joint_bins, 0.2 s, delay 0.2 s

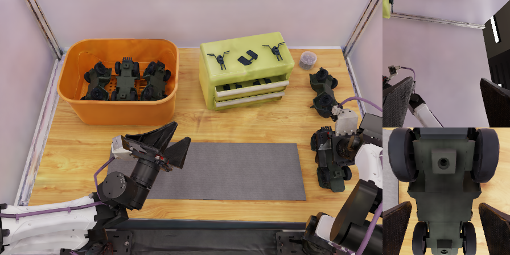R joints -27 71 40 -31 -18 -29, 248 -398 68, 52 7 -85, 11 -99 -1, 85. L joints -68 49 16 51 -43 -92, 195 65 306, 90 -39 21, -8 31 95, 85. Camera -183 21 969, 51 2 -86, 1 -100 -1

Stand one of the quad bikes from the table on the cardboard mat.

128 128 128 128 128 128 255 128 128 128 128 128 128 255
